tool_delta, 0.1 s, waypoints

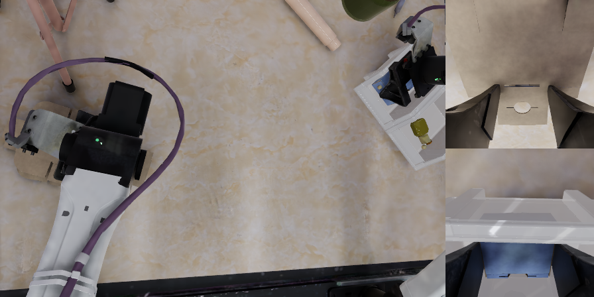R 575 680 199, -26 93 25, 75 3 66, 72. L -47 648 16, -28 96 7, 30 1 95, 59. Camera 703, 24 97 6, 97 -24 0

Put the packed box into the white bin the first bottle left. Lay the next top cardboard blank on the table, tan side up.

R497498502499500500489 L502499495500500499495
